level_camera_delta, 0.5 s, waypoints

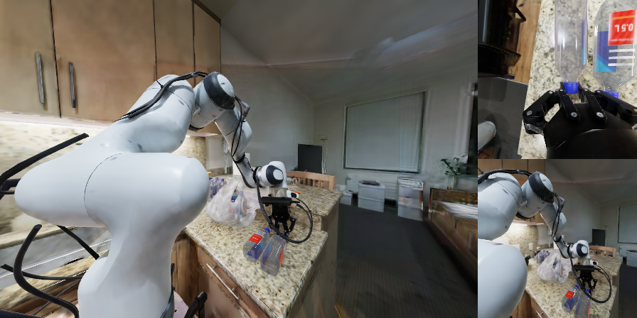R 190 387 572, -1 94 -35, -82 19 54, 31. Camera 422, 0 6 100, 100 1 0

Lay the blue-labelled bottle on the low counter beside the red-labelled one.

R510495509498505498499
